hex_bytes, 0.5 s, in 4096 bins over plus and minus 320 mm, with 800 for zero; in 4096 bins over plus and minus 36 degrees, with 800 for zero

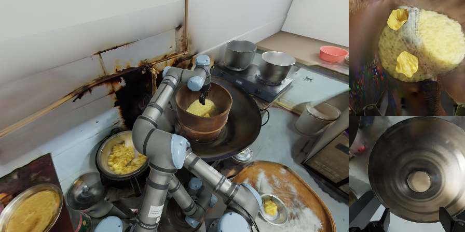R 45 1325 328, -19 96 -18, 98 18 -8, 76. L 185 705 814, 17 98 11, 40 -17 90, 79. Camera 1747, -2 72 69, 100 3 0

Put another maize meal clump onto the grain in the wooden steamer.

8008008008008008002187FF8007F98008008001CA
